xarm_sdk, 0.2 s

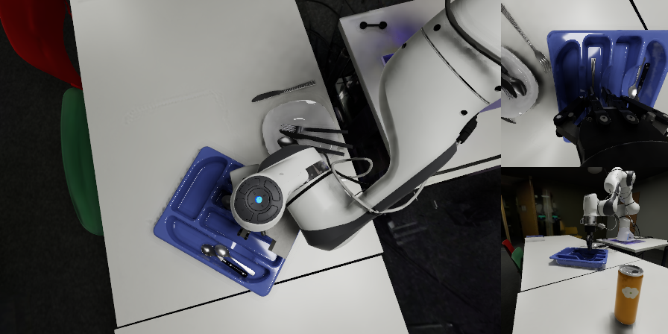R 599 234 74, 0 0 -100, 69 72 0, 23. Camera 626 272 817, -7 -21 -97, -96 26 1
arm.set_servo_cartesian([599.3, 233.7, 74.0, -180.0, -0.3, 136.3])
arm.set_gripper_position(229)

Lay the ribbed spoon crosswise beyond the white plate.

arm.set_servo_cartesian([601.2, 234.3, 70.1, -179.6, 0.4, 136.3])
arm.set_gripper_position(223)
